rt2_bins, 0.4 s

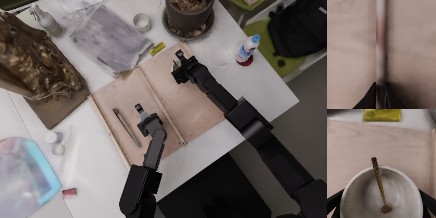R 657 -229 83, 59 4 -80, 7 -100 0, 85. L 534 45 18, 19 5 -98, -1 -100 -5, 11. Camera 393 55 1065, 15 -11 -98, -58 -81 0

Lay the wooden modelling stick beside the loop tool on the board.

0 128 128 128 128 128 128 83 129 128 129 129 128 127 255
